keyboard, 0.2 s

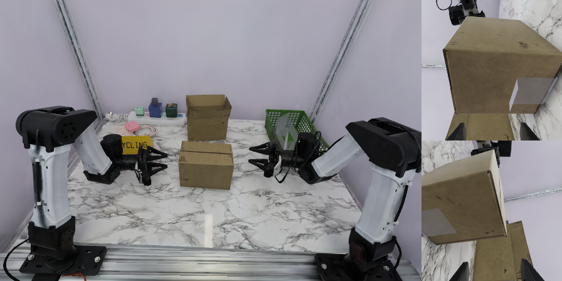R 179 511 532, -97 11 21, -5 -97 25, 47. L -147 552 527, 98 9 17, -7 99 -11, 48. Camera 640, 3 64 77, 100 -5 0

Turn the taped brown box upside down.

R> a5 f32 w2 i3 q4 j1 L> f10 w2
